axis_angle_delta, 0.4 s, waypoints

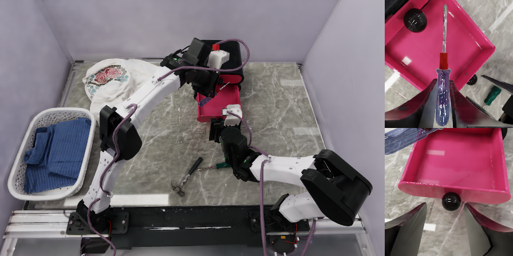R 325 -116 120, 97 11 -23, 11 -99 -1, 55. L 420 -83 183, 34 -59 -73, -71 -67 21, 18. Camera -124 9 860, 50 -3 -86, -2 -100 2

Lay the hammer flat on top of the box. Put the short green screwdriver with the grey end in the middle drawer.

right position: -1.5 -0.5 -0.4; rotation: -0.79 0.57 0.21 6.0; gripper: 4.6
left position: 1.2 -1.7 -0.3; rotation: -0.49 -0.86 0.11 2.8; gripper: 0.0
